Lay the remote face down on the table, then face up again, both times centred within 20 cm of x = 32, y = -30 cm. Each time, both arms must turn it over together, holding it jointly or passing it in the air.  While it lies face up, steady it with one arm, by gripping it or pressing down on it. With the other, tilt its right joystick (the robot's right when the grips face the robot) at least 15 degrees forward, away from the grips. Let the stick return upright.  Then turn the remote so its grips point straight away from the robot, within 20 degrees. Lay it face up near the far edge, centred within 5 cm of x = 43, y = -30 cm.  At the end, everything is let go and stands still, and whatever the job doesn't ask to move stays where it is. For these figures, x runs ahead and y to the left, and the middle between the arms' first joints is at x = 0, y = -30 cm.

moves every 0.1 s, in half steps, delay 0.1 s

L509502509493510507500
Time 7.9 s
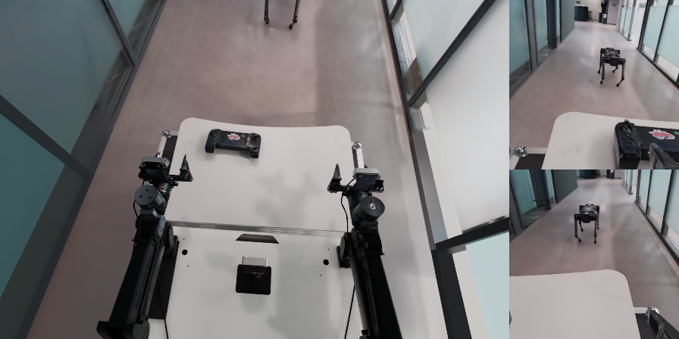C562 R579690356502508600600503497088 L434687362510500599599492490088

L518504520486520515500
L537498534483538528500
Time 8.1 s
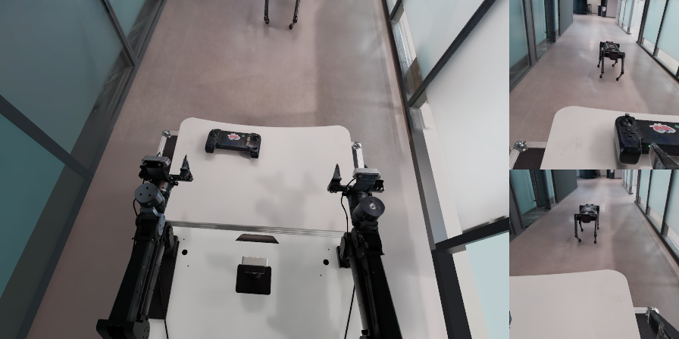C562 R579690356502508600600503497088 L434689364513506599599494487088

L550494545480550536500
L557496550475558544500
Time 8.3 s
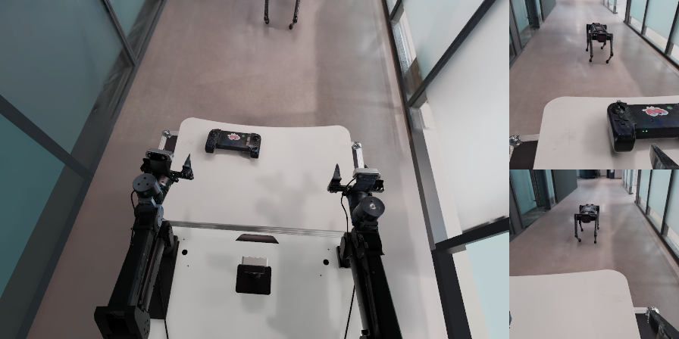C562 R579690356502508600600503497088 L437690367524516596597500476088

L559500552473562545500
L557512550469562547500
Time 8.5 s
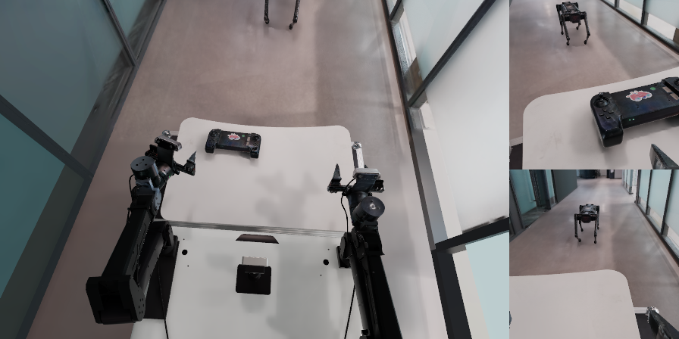C562 R579690356502508600600503497088 L442690373538529588590509458088

L558522546467562549500
L558526544467562549500
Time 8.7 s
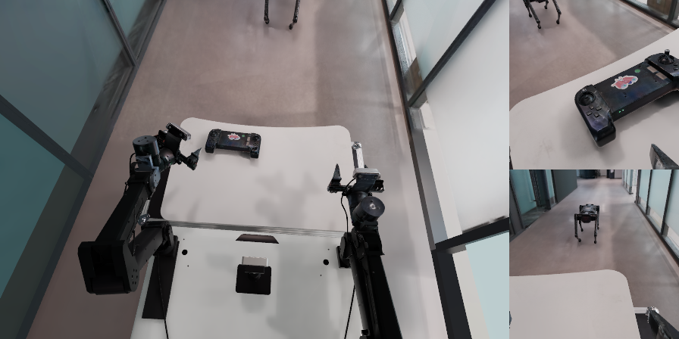C562 R579690356502508600600503497088 L447691379548545575579516440088

L554530542465562547500
L550534539463562546500
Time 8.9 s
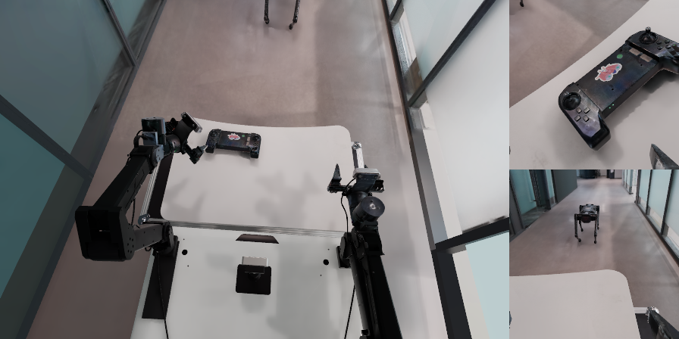C562 R579690356502508600600503497088 L453693384554560559563518424088

L546536537463562546500
L545542535461562548500
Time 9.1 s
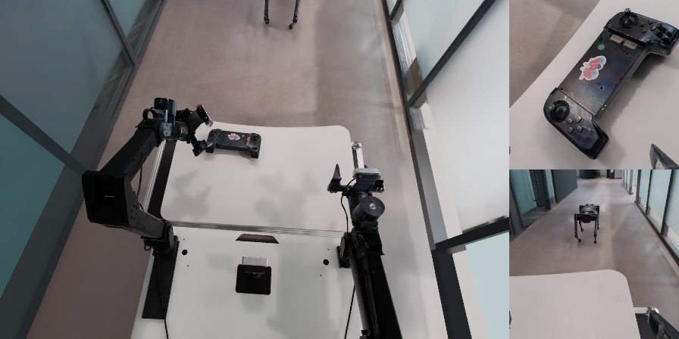C562 R579690356502508600600503497088 L458696390554574540544516412088

L543546533461560548500
L537552528461558546500
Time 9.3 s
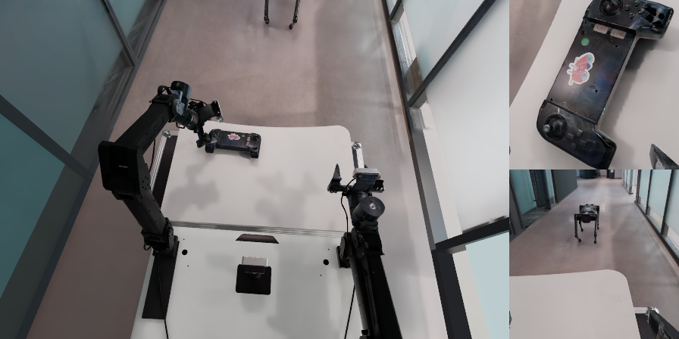C562 R579690356502508600600503497088 L463700396548585521524511403088

L534556526461556544500
L523552514468544535500
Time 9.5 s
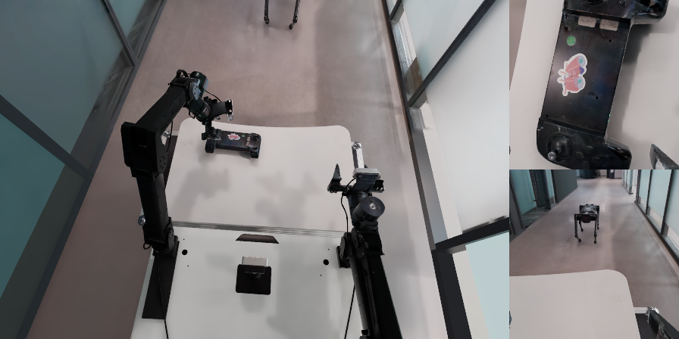C562 R579690356502508600600503497088 L468705401537593503505502400088

L516546502473534527500
L503518492484520514500
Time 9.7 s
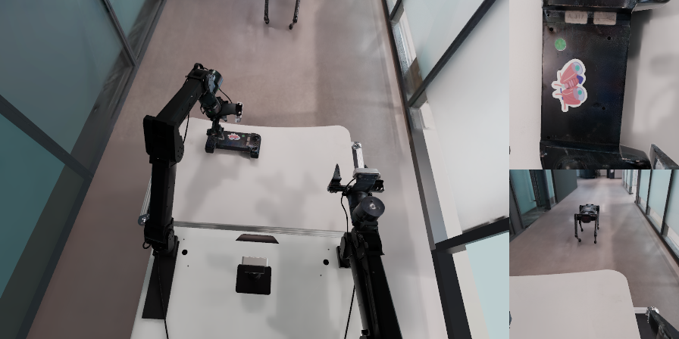C562 R579690356502508600600503497088 L471710403528596493494495400088

L493502487491508507500
L493490489
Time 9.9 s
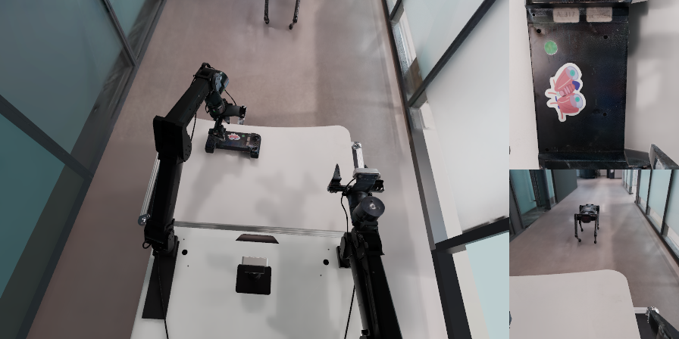C562 R579690356502508600600503497088 L472713404522597486486488402088

L497494494
L495498491
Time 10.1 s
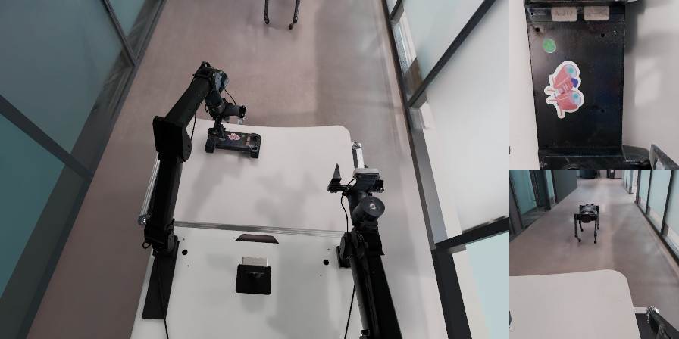C562 R579690356502508600600503497088 L472712404521597486486489402088

L495498491
L497496494
